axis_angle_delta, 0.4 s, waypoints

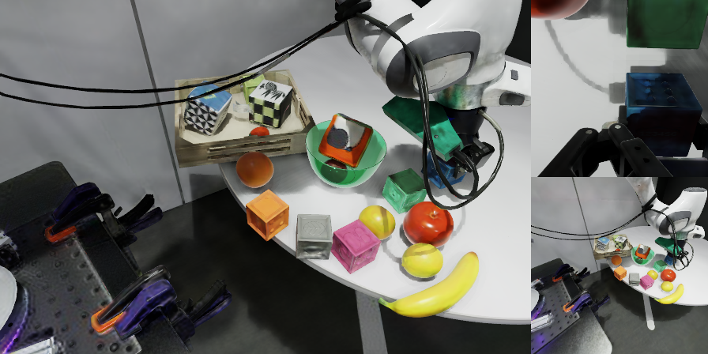R 741 -240 64, 24 -8 -97, 29 96 -1, 50. Camera 163 -394 519, 46 54 -70, 76 -65 -1

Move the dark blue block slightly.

position: 2.2 -0.7 -1.3; rotation: 0.02 0.21 -0.98 0.3; gripper: 1.1
